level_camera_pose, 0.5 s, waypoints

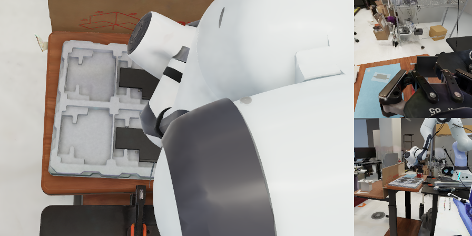R 329 732 326, 85 50 -14, -15 -2 -99, 43. Camera 851, 15 91 40, 99 -16 0
R582683332585550486485498401043

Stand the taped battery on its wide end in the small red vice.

R582685334587549490488501401003
